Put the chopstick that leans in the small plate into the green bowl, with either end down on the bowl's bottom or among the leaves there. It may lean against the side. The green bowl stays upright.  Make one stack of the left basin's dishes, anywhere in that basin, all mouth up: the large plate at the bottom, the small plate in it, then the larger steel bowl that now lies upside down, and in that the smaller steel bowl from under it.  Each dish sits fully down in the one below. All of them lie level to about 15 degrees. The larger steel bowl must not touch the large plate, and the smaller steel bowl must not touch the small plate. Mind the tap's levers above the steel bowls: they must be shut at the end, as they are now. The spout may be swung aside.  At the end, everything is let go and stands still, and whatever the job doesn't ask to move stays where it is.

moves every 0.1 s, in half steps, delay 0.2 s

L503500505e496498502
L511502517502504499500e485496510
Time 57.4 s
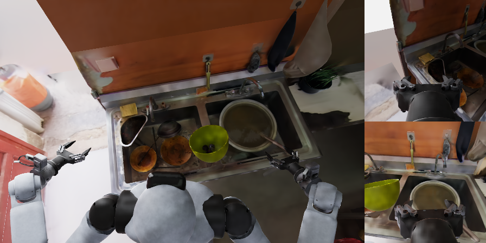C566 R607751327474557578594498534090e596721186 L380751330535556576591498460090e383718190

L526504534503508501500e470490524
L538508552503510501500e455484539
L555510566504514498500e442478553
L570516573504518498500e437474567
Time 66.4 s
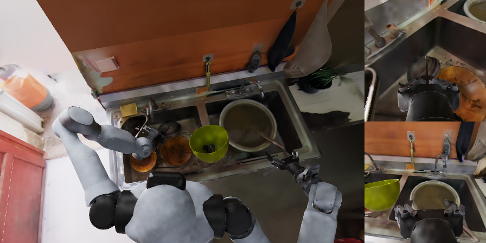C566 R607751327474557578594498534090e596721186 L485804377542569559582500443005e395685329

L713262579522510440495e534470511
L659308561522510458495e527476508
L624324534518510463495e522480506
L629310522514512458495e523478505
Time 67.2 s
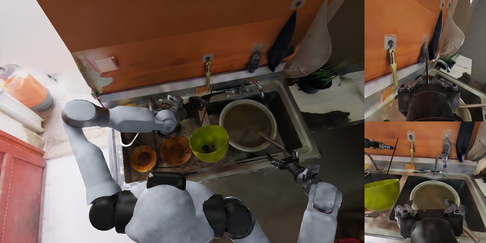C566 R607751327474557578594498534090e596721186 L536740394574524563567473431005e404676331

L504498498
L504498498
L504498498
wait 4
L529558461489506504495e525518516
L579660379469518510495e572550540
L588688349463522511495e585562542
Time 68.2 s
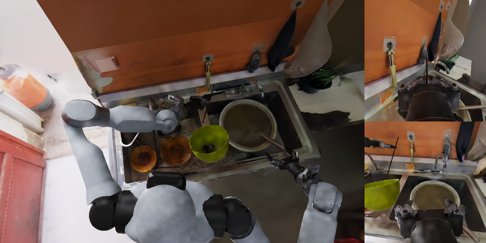C566 R607751327474557578594498534090e596721186 L537741393575525562567473431005e405677332

L542608411479512507495e546538521
L505524484
L496500505
L496500505
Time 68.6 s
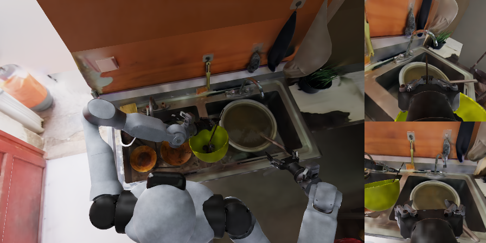C566 R607751327474557578594498534090e596721186 L550766372579539548561464429005e416685338

L496500505
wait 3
L500502500504500498495
L499506498505500497495
L498514492505502497495
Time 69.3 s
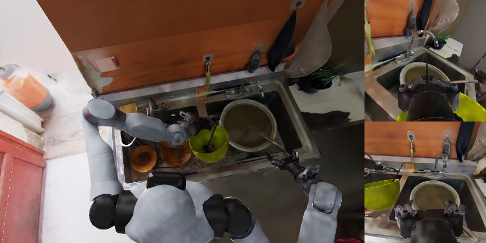C566 R607751327474557578594498534090e596721186 L549765374579537549561464429005e416685338

L500512491505502497495
L501512490505500497495
L501510490505500497495e496528502
L500514488505502497495e491534500
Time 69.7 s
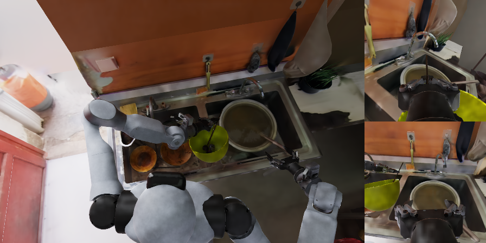C566 R607751327474557578594498534090e596721186 L549767373579534551561466428005e416688338

L500510491505500497495
L501506493505500497495
L501508490505502497495
L501510490505500497495e490534499
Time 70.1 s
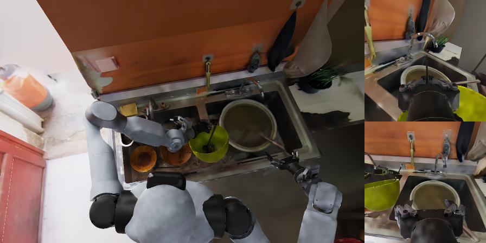C566 R607751327474557578594498534090e596721186 L548769372580530552560468426005e415692338

L502508495e490532499
L503502496
L502496499
hold
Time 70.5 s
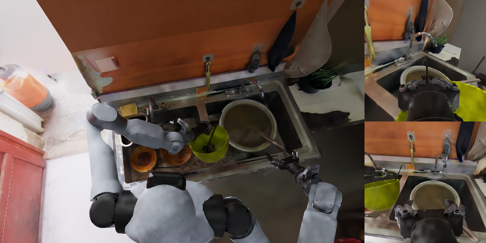C566 R607751327474557578594498534090e596721186 L548771371580529553560469426005e415696338

hold
hold
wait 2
L495490496500500500540
L492480493500500500540
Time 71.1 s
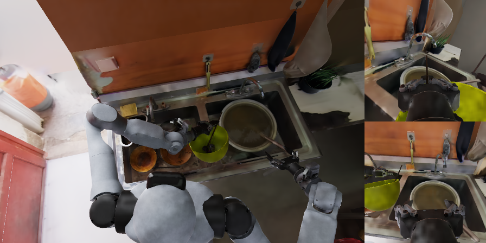C566 R607751327474557578594498534090e596721186 L549770371580528553560469426005e414696338

L489472492500502500537
L489470492500502500517e475490491
L489470492500500500506e475492491
L495480496
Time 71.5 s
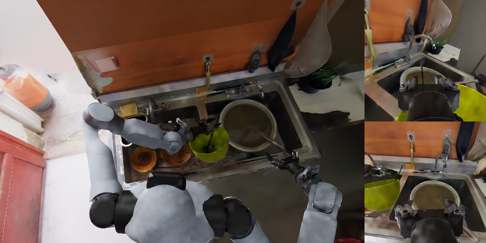C566 R607751327474557578594498534090e596721186 L546766370580529552559469425048e412694337

L501492497
hold
hold
hold
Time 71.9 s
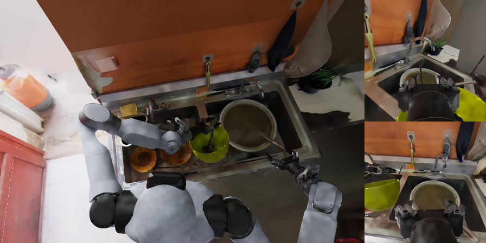C566 R607751327474557578594498534090e596721186 L546764369580528552559469426050e409692336

L484508495505504509500e491486496
L441530485516514530500e474454487
L380554477527520553500e454418471
L333564478533522568500e443396454
L317554480532520571500e441398443
L333536487528514560500e448416444
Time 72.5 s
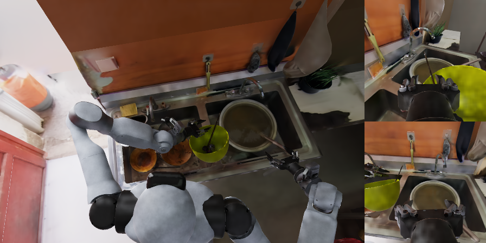C566 R607751327474557578594498534090e596721186 L530771366576543549555497417050e403682332

L389516490518506536500e467448461
L453506494506502515500e486478483
L491502496
hold
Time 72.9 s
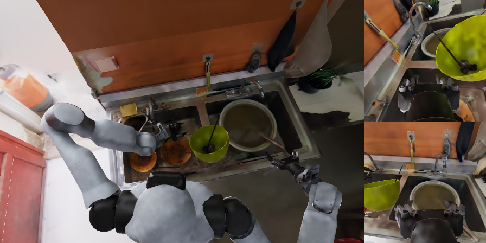C566 R607751327474557578594498534090e596721186 L502777364562559552543529415050e394668323

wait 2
L474542482497504511500e500506504
L407634435490514540500e505522513
L318728370481526572500e512544525
L367658400482518551500e510532518
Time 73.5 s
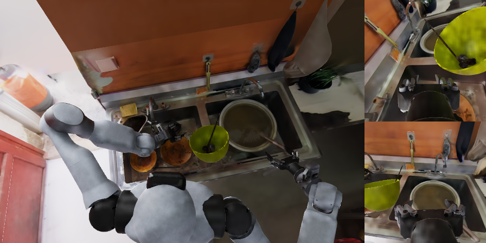C566 R607751327474557578594498534090e596721186 L494788359557567548534533412050e394669324

L334650373481524556500e511538519
L264662338481542577500e515550524
L325614370482524554500e510538518
L363564397486522540500e509530513
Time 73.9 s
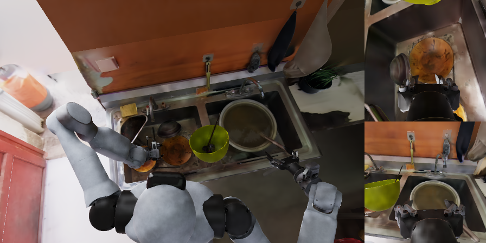C566 R607751327474557578594498534090e596721186 L462819337531590532503533406050e396675327

L381546422490524535500e510524510
L427528442490510519500e503516505
L488506486
hold
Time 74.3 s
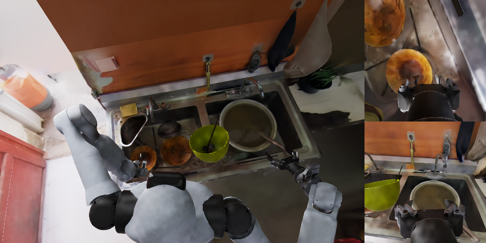C566 R607751327474557578594498534090e596721186 L434834317507598520480521404050e398682330

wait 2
L499508498
L500514500
L500516504e530508518
L503514505e538506520
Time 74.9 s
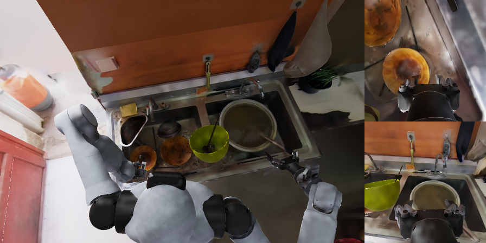C566 R607751327474557578594498534090e596721186 L433835316506598519480520404050e399683330

L496514505
L495512503
L498510505
L500510504e525506512
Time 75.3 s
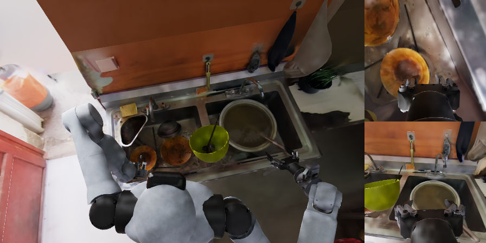C566 R607751327474557578594498534090e596721186 L433837317506598519479520404050e403685333

L502510504e527506512
L497510504
L497510504
L498510505
